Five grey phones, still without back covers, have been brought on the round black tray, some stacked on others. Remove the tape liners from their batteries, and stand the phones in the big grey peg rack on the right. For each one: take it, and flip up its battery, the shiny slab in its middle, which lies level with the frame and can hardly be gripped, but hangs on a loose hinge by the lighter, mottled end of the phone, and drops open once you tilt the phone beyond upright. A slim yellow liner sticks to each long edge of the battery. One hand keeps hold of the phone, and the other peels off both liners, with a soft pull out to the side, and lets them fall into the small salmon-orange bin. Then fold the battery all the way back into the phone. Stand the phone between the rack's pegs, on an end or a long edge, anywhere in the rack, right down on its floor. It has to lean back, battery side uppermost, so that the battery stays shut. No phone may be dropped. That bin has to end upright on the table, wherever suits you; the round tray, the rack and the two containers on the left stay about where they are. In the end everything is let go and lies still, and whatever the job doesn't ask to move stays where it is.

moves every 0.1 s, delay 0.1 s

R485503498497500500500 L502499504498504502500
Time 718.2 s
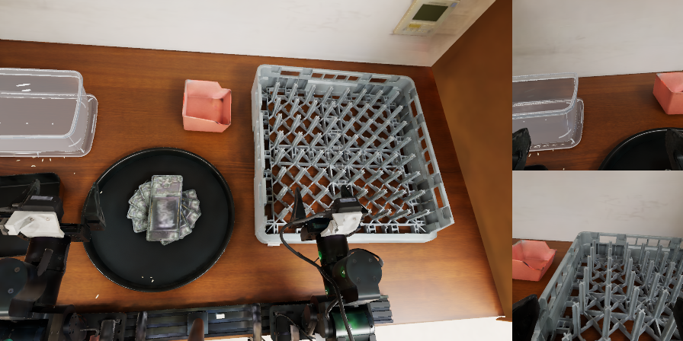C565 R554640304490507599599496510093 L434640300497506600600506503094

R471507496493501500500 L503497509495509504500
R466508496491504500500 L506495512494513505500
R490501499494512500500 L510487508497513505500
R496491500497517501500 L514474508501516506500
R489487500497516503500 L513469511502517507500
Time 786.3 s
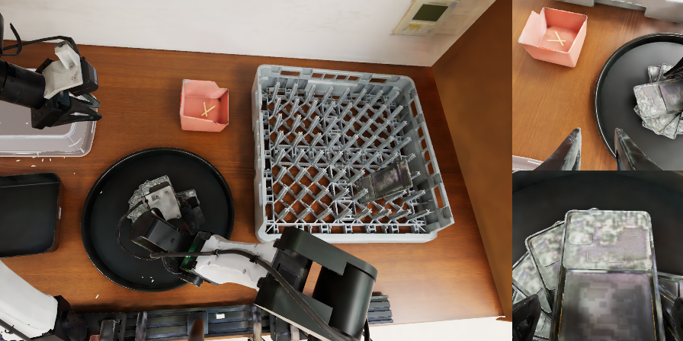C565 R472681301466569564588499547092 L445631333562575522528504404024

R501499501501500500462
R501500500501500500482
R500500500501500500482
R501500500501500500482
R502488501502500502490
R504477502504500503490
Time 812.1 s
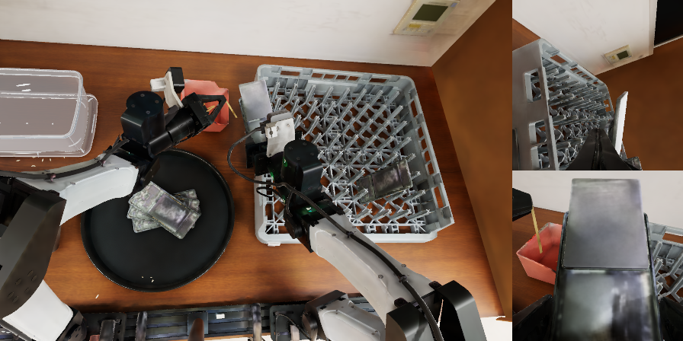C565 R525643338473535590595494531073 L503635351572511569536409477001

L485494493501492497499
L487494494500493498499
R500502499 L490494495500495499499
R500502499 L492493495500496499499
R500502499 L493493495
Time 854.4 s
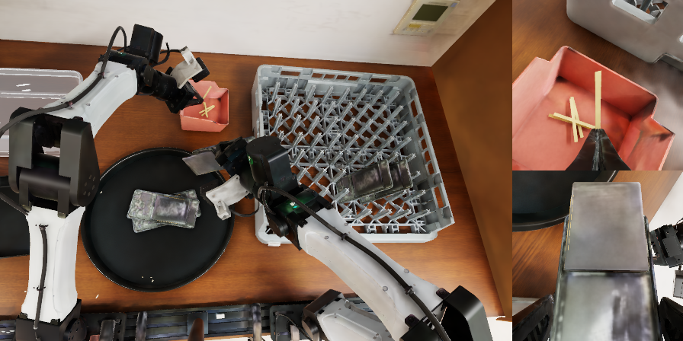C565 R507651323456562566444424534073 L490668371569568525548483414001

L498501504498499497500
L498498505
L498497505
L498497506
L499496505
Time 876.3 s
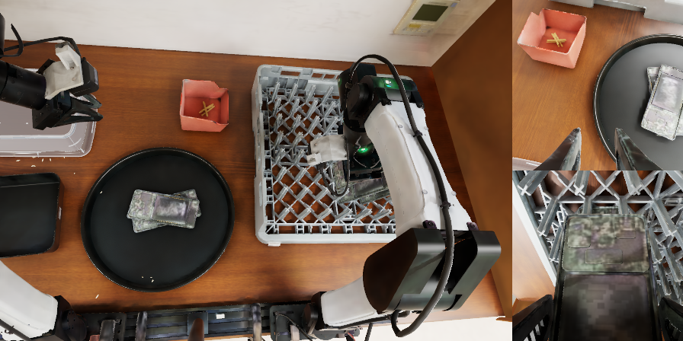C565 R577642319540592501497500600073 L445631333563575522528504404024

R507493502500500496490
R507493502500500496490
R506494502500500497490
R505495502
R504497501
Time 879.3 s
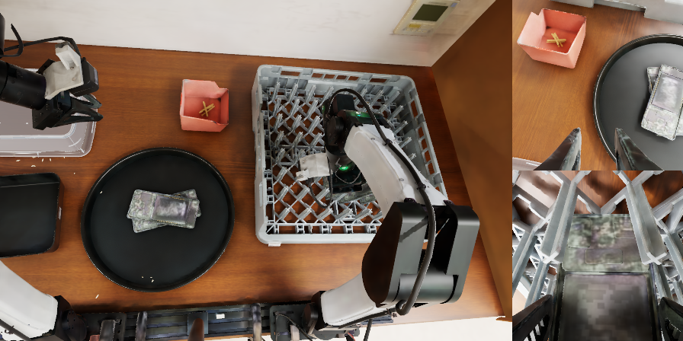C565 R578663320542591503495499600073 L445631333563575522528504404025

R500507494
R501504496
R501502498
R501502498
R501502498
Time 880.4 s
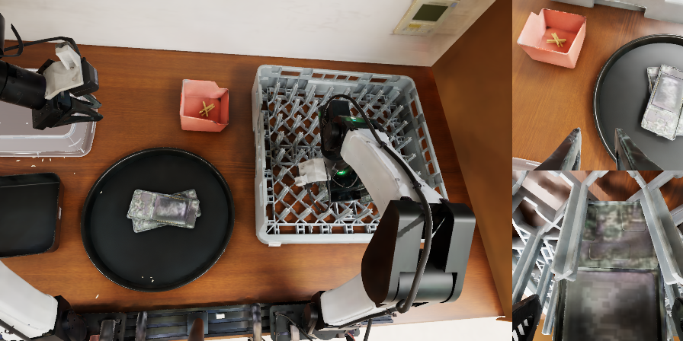C565 R579666318545589502495501600092 L445631333563575522528504404025

R491485502
R485472501501500503500
R472464503503501507500
R459462507507502511500
R450469506508503515500
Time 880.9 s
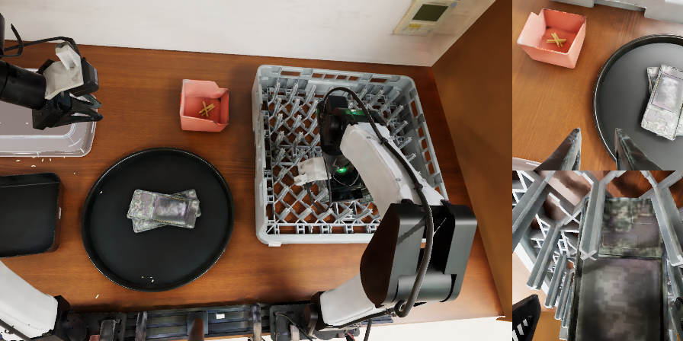C565 R576660316544590497495506600092 L445631333563575522528504404025

R447476503508503518500
R445481501508504520500
R457484500506504517500
R456483500506504518500
R452483499506503519500
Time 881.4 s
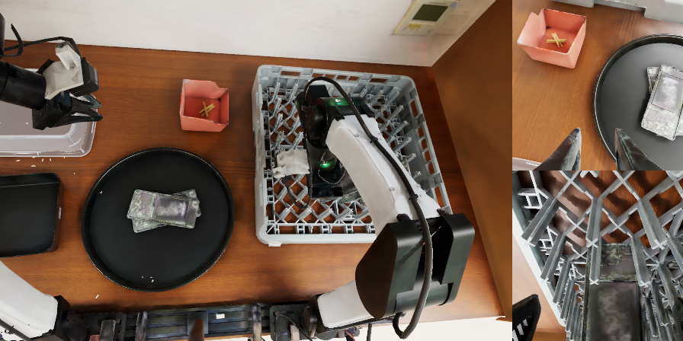C565 R560655315531595499497502600092 L445631333563575522528504404025

R445481497506503521500
R453482498505503519500
R453482497504503520500
R450483496504503521500
R443482494504503522500
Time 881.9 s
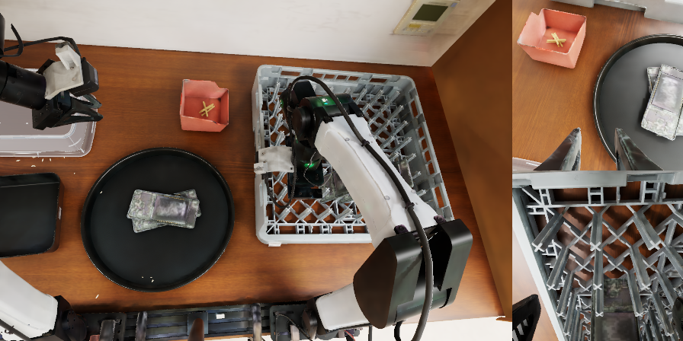C565 R546653314515599500500500600092 L445631333563575522528504404025

R453482496504503519500
R453487496504503520500
R450491498504503521500
R444495493503503523500
R457497489500502519500
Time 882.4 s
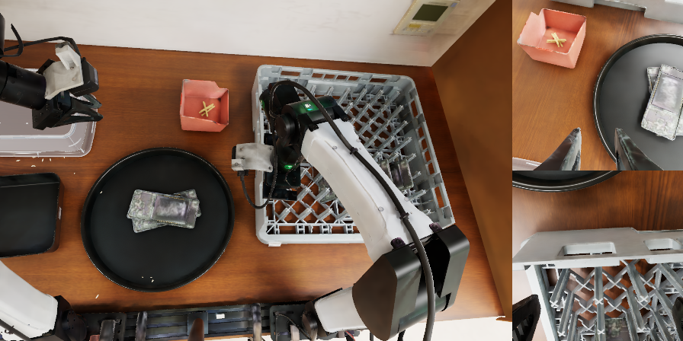C565 R530652313496600504503496600092 L445631333563575522528504404025

R459501487499502518500
R456504488500502519500
R450507486499502521500
R459503485498501518500
R459503485498502519500
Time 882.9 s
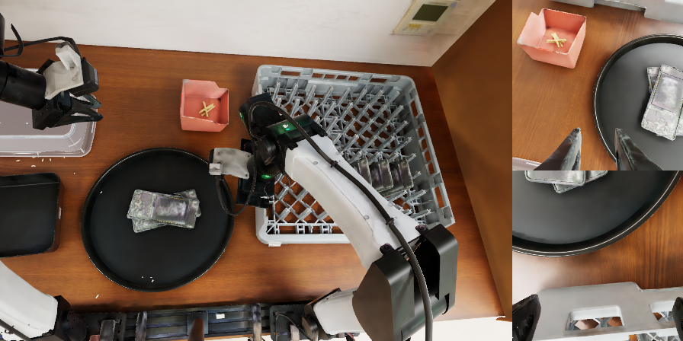C565 R516658311479598507506494600092 L445631333563575522528504404025

R455504487499501520500
R451506484498501521500
R461502484496501517500
R461503483495501517500
R457505486497501519500
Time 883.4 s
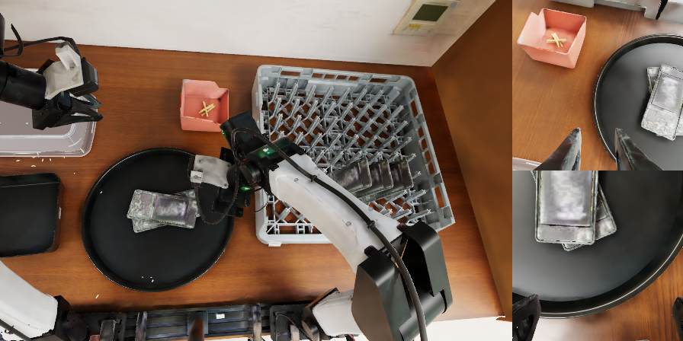C565 R502664309462592510509493599092 L445631333563575522528504404025

R452510483496500520500
R463508481494500516500
R465512481492500515500
R464514483493500515500
R463515482493499515500
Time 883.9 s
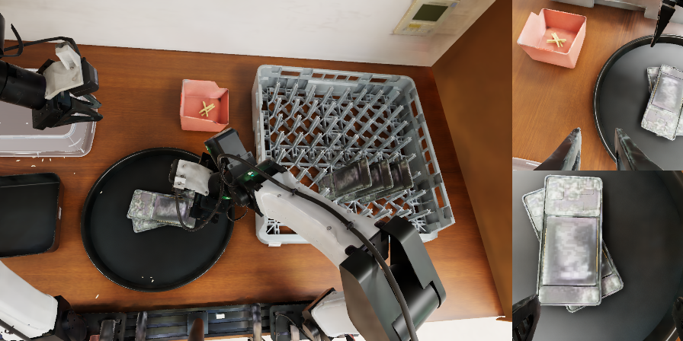C565 R487668308444582515513491599092 L445631333563575522528504404025

R469514481492498513500
R475512483493498511500
R479510485493498510500
R482509485494498508500
R484508486494498507500
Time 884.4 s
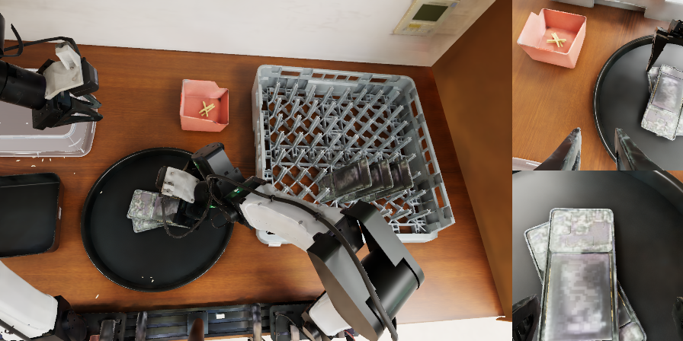C565 R478674306434574515516494599092 L445631333563575522528504404025

R486506486495497507500
R487505487495497506500
R487505487495496506500
R487505487496496506500
R488504487496496505500
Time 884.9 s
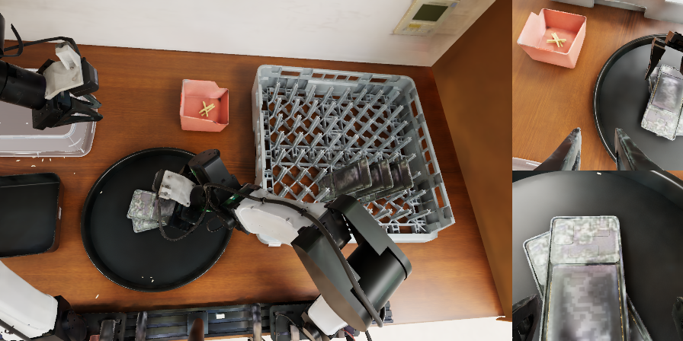C565 R475677305430570516517495598092 L445631333563575522528504404025

R490503487495496504500
R491500489496496504500
R493499489496496504500
R493498489496496503500
R493498489496496503500
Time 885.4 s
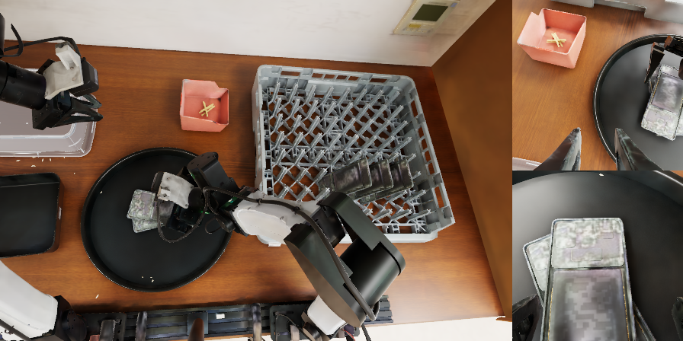C565 R474679305429569515518496598092 L445631333563575522528504404025

R493498490497496503500
R494498492497496502500
R496499494498497502500
R498499497
R499499499
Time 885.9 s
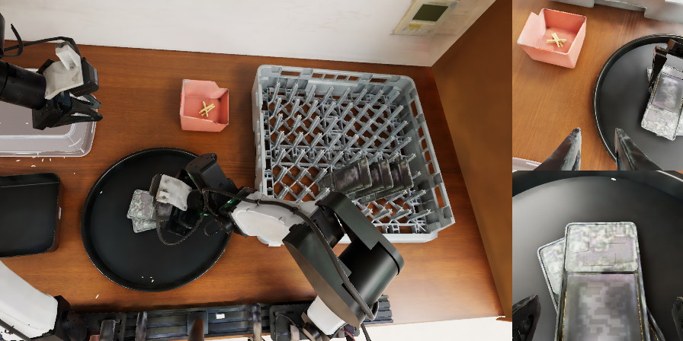C565 R472679302427568511514500599092 L445631333563575522528504404025

hold
hold
hold
R499504501
R499508501501499500500
R500510500
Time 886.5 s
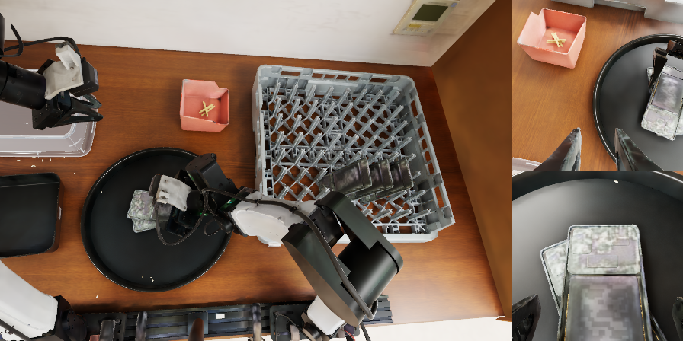C565 R472679302426567510514500599092 L445631333563575522528504404025

R501509499500498499500
R501508499
R500508500
R500509501
R500507501
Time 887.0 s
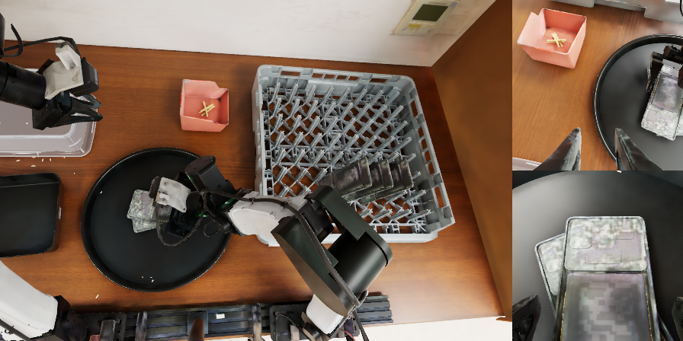C565 R471683302427567509513501599092 L445631333563575522528504404025

R501504500
R501502500
hold
hold
R501501500501499499462
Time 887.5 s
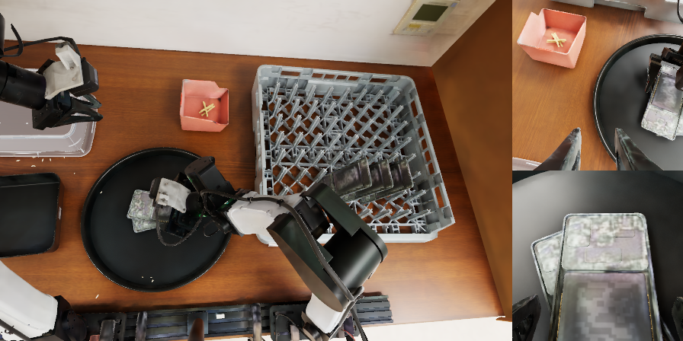C565 R471684302427567509513501599092 L445631333563575522528504404025

R501501500500499499462
R501501500500500499482
R501501500500500499482
R501501500500500499482
R502490501502500500490
R503479502504501502490
R507469505509502504490
R511460509514504506490
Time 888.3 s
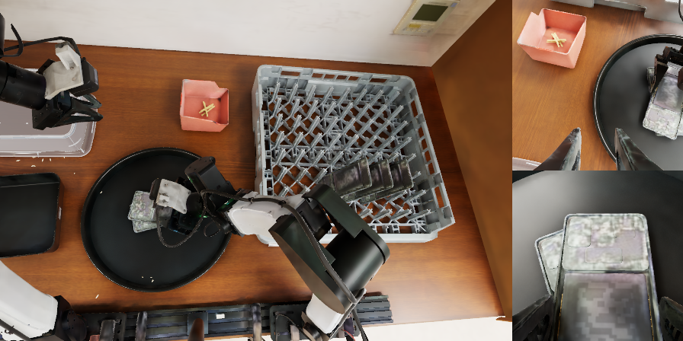C565 R472683301427568508511501599072 L445631333563575522528504404025

R515453517520506509490
R518451523524508510490
R523456525525510509490
R526459524526511508490
R527459524526511508490
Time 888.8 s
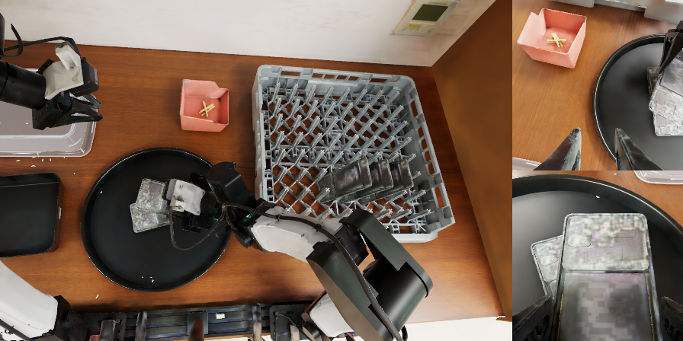C565 R479671304422556526518479596072 L445631333563575522528504404025

R528459524526511508490
R528458524526511508490
R528459522525511508490
R529459521525511508490
R529459521525511508490
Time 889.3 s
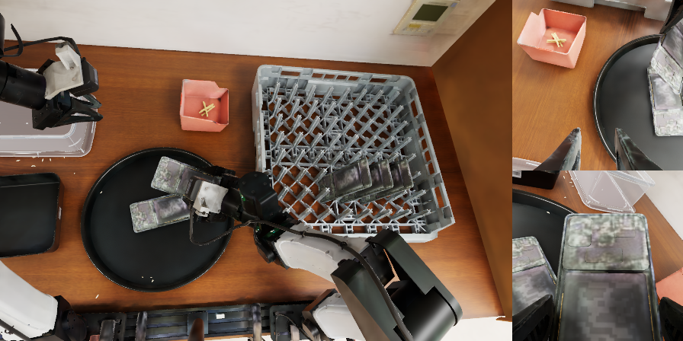C565 R488660311420535549531453583072 L445631333563575522528504404025

R530459520525511508490
R530460520525512508490
R530462519524512508490
R530468518522511507490
R523482513530509487490
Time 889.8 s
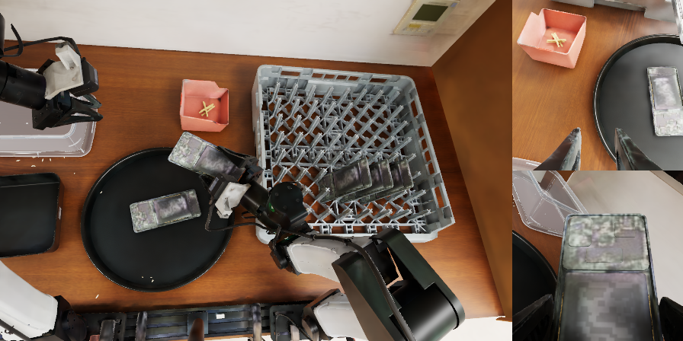C565 R498645318424504565547433558072 L445631333563575522528504404025

R513491508540507469490
R506492504550506455490
R505491504556506448490
R506490504560506445490
R506489504561506444490
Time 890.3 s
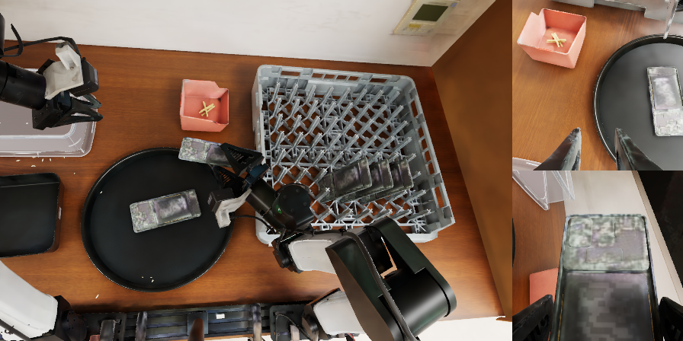C565 R501644320427499568513402513072 L445631333563575522528504404025

R509489506543512458490
R513489508525519473490
R517487510511524486490
R518481511506526493490
R518481511501522496490 L513505497500503502500
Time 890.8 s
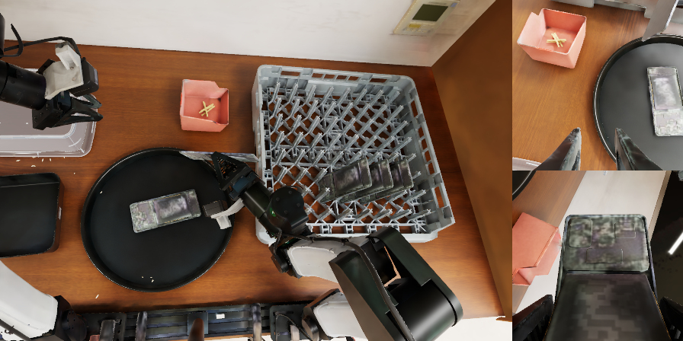C565 R503647321435507575465409479072 L445631333563575522528504404025

R517483512497517498490 L527511495500507503500
R513478512497513501490 L534514492499508504500
R507471513498510503490 L540515490498509505500
R503469513497507504490 L538515490498508506500
R501469511496506505490 L535514490498508506500
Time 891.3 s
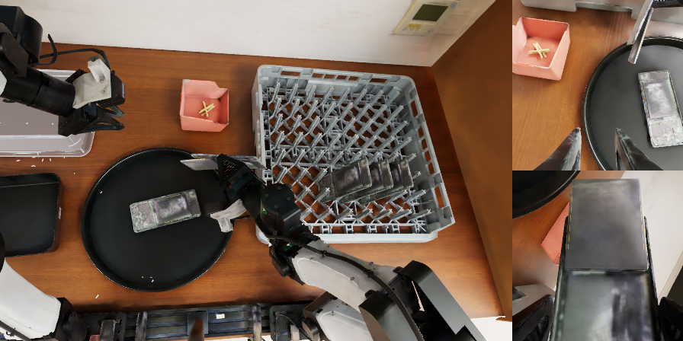C565 R507653321448529581450413499072 L456635331563576515518504402025

R500469511495505505490 L535515490498508506500
R499469512495505505490 L536516491498508506500
R499469513496505506490 L535516491498507506500
R498470513494505505490 L535520492498507506500
R498472512493505504490 L532523493498506506500
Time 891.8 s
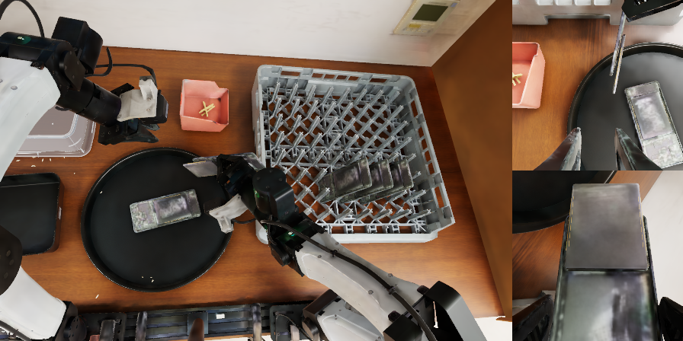C565 R508656320453548574443419517072 L472640327560579506505504400025

R497469513496505506490 L525522494497504506500
R497469514496505506490 L518526496496502505500
R497474513494504505490 L512528499496501505500
R497477513494504504490 L510530499496501505500
R496478513497503505490 L508527499496501504500
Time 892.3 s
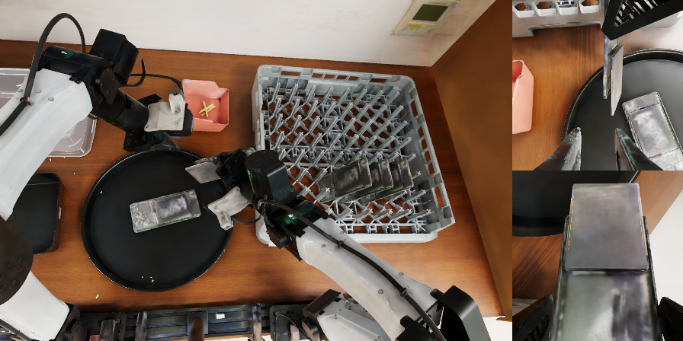C565 R508656320458563565440427532072 L481644325558581504498506400025

R496478512501503506490 L506526499496500503500
R496477512503503507490 L505525499496500503500
R497478511504503506490 L504524499496500503500
R497478511504503506490 L505524499496500503500
R498478511504504506490 L504524499496500503500
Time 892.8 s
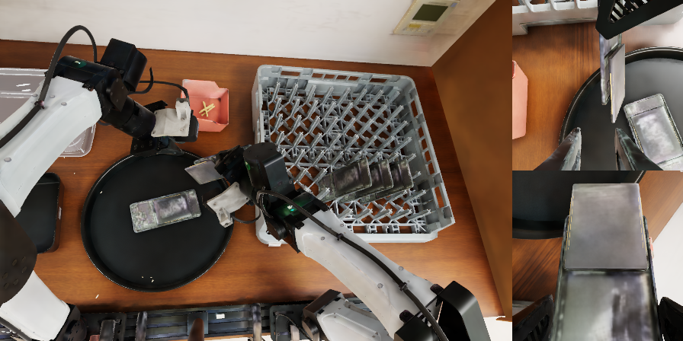C565 R508656321458566563440428535072 L482649325558582503498506400025

R498481509503503505490 L505524499496500503500
R499487506503502504490 L504522499496500503500
R500491503502501502490 L503519498496500503500
R500495501 L502517498496500503500
R499495501 L502516499496500503500
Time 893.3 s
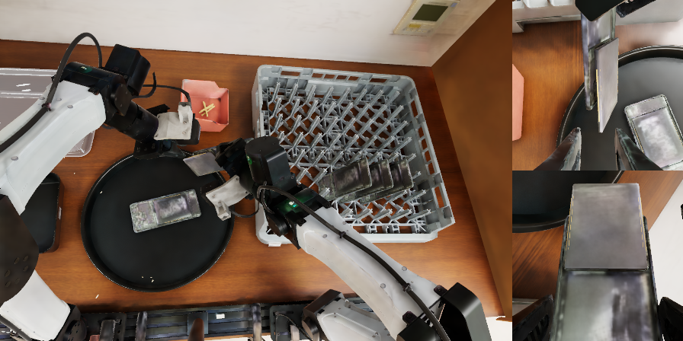C565 R507652323457563565444425535072 L483651325557582503498505400025

R499495500 L503515499497500503500
R500495500 L503515499497500503500
R500496500 L502513499497500502500
R499499500 L500508500
R500501500 L500503501
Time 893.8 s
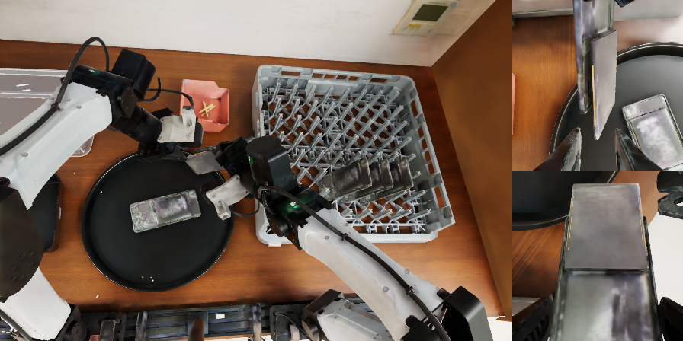C565 R507651323457562566444424535072 L484655325556583501498502400025

R500501500
hold
hold
L501501500
L503503500499500500500
L503505499
